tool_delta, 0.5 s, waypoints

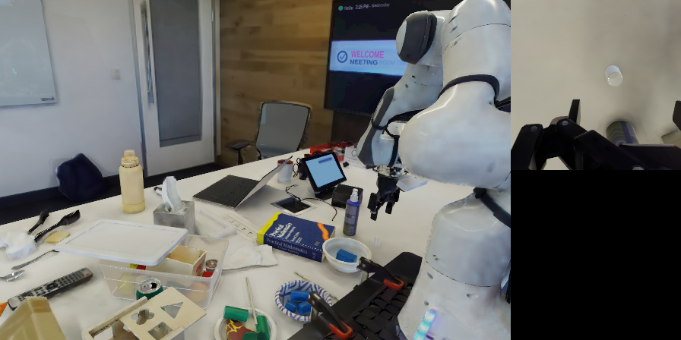R 469 536 1053, 0 100 0, -80 0 -60, 88. Camera 652, 1 33 94, 100 -3 0

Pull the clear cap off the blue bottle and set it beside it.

R501500499500500500500
